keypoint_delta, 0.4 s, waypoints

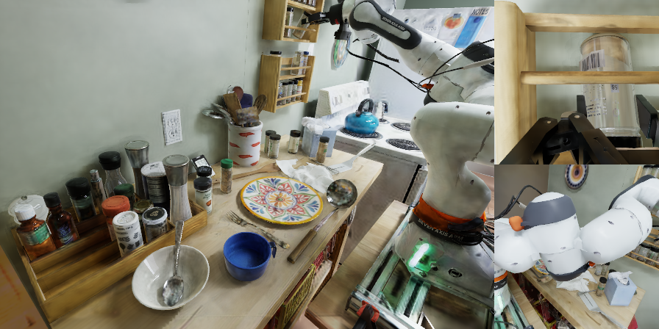R 261 -100 1249, -78 21 58, -59 1 -80, 48. Camera 460, 2 45 89, 100 -5 0

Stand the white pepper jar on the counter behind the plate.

R511529495472446471520446537
